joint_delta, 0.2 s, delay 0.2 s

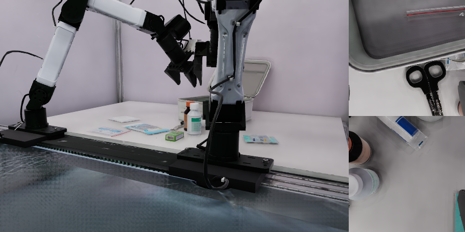R joints 23 58 45 -26 0 0, 275 -189 181, 71 31 -63, 40 -92 0, 86. L joints -43 114 96 -28 -14 -13, 406 -22 159, 66 -28 -70, -41 -91 -2, 85. Camera -570 -490 237, 87 46 -19, 47 -88 0

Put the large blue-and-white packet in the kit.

R571566533551473468500 L540208215457578567501
